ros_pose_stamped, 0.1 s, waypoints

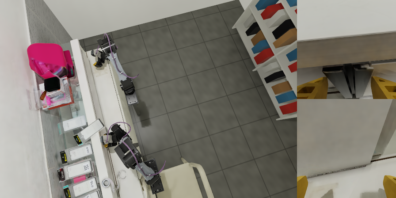R 225 -706 100, 91 -16 -38, -18 -98 -1, 85. L 277 -8 154, 88 -4 -47, -7 -100 -5, 45. Camera -32 80 1418, -7 -23 -97, -96 29 0
right_pose: {position: {x: 0.2248, y: -0.7056, z: 0.1001}, orientation: {x: 0.827, y: -0.080, z: 0.554, w: 0.046}}
right_gripper: {position: 0.0851}
left_pose: {position: {x: 0.2770, y: -0.0076, z: 0.1536}, orientation: {x: -0.856, y: 0.042, z: -0.516, w: 0.001}}
left_gripper: {position: 0.0448}

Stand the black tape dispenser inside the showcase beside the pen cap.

right_pose: {position: {x: 0.2252, y: -0.7054, z: 0.1001}, orientation: {x: 0.827, y: -0.081, z: 0.554, w: 0.051}}
right_gripper: {position: 0.0854}
left_pose: {position: {x: 0.2806, y: -0.0493, z: 0.1590}, orientation: {x: -0.847, y: 0.031, z: -0.531, w: -0.005}}
left_gripper: {position: 0.0405}
